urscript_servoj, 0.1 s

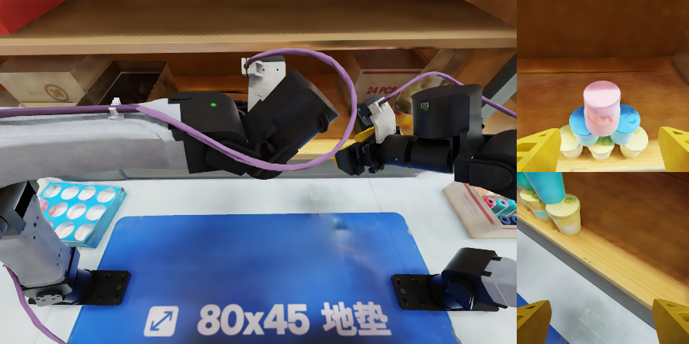R joints 38 58 42 -19 0 0, 258 -196 204, 65 51 -56, 62 -79 1, 71. L joints -75 111 103 -34 -67 -42, 272 -11 297, 97 -3 -26, -2 -100 4, 69. Camera -82 -3 555, 60 2 -80, 1 -100 -1
servoj([0.6668, 1.0047, 0.7370, -0.3265, 0.0030, -0.0019]) # right
rq_move(61) # right
servoj([-1.3005, 1.9383, 1.7922, -0.5947, -1.1757, -0.7406]) # left
rq_move(66) # left

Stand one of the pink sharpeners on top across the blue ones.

rq_move(59) # right
servoj([-1.3580, 1.9522, 1.8423, -0.8128, -1.2328, -0.9053]) # left
rq_move(65) # left
